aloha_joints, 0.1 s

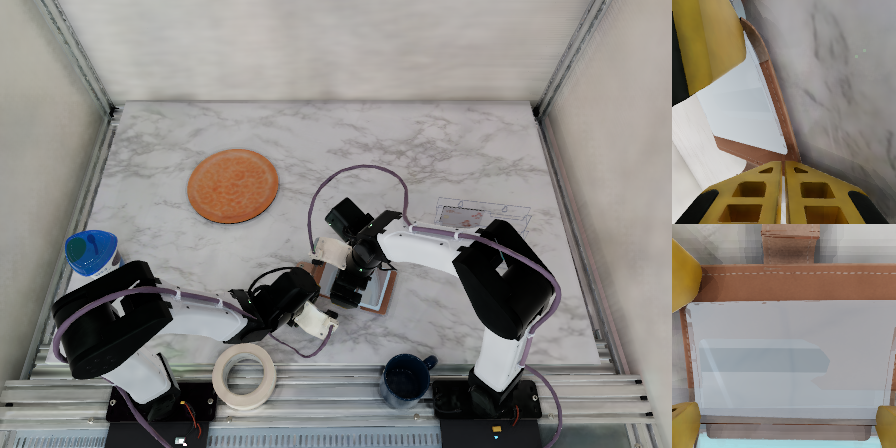R joints 45 104 61 -35 -7 -29, 246 -46 15, 7 23 -97, 95 -31 0, 87. L joints -58 91 29 14 -18 80, 224 31 12, 58 -39 -72, -52 51 -69, 0. Camera -164 -6 944, 51 -2 -86, -1 -100 1
[-1.004, 1.588, 0.503, 0.249, -0.309, 1.396, 0.00, 0.780, 1.807, 1.072, -0.613, -0.118, -0.498, 0.93]

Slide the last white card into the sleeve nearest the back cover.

[-0.995, 1.602, 0.506, 0.189, -0.264, 1.415, 0.00, 0.778, 1.797, 1.066, -0.618, -0.118, -0.502, 1.00]
